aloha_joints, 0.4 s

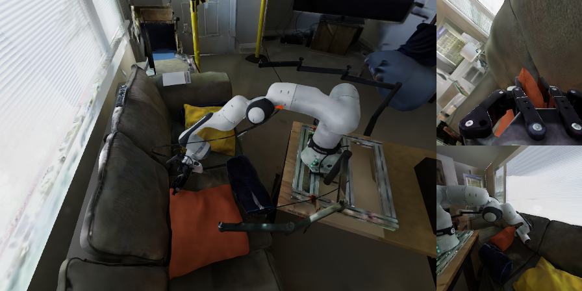R joints -1 90 24 -58 74 107 84, 618 404 433, -6 100 0, 65 4 -76, 30. Camera 225 790 1360, 24 -62 -75, -93 -36 0
[-0.014, 1.572, 0.419, -1.019, 1.286, 1.865, 1.474, 0.34]

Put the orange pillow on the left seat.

[0.084, 1.516, 0.400, -1.113, 1.357, 1.967, 1.535, 0.01]
